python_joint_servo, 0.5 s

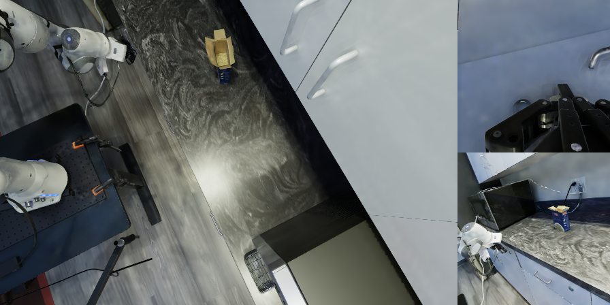R joints 36 47 9 -119 36 201 11, 526 396 -89, 45 26 -85, 8 94 33, 0. Camera 577 -409 897, 10 18 -98, 88 -48 0
arm.servo_j([0.623, 0.817, 0.161, -2.085, 0.624, 3.514, 0.193])
arm.gripper.move(0.000)

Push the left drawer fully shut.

arm.servo_j([0.617, 0.886, 0.127, -2.007, 0.584, 3.515, 0.171])
